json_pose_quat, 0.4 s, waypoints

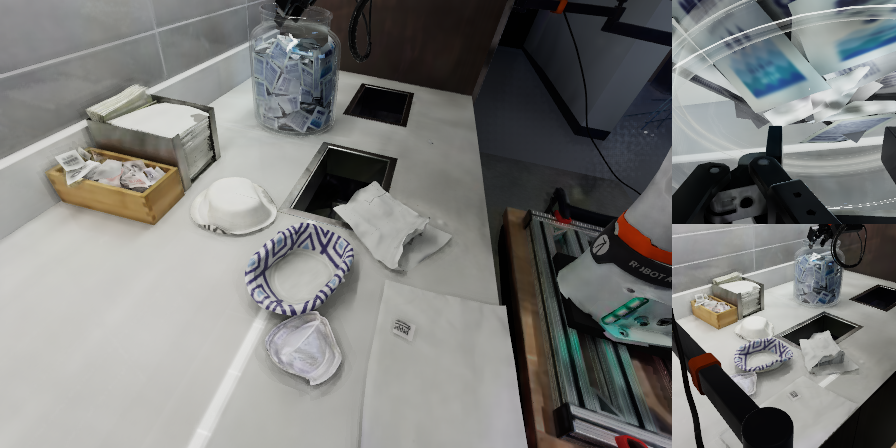R 746 -287 234, 54 -8 -84, 15 99 0, 59. Camera 380 499 396, 17 -72 -67, -94 -32 10
{"arm": {"position": [0.746, -0.287, 0.234], "rotation": [0.282, 0.071, 0.957, -0.022], "gripper": 0.059}}

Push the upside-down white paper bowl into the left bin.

{"arm": {"position": [0.710, -0.281, 0.286], "rotation": [0.278, 0.071, 0.958, -0.021]}}
